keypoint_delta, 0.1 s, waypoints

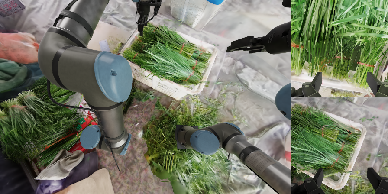R 372 313 286, 0 86 50, 100 2 -5, 87. L -22 476 605, -4 100 -1, -28 -2 -96, 88. Camera 942, -1 96 28, 100 2 0

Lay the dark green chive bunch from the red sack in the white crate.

R500500500496500500505500500 L361520530502500504494500496
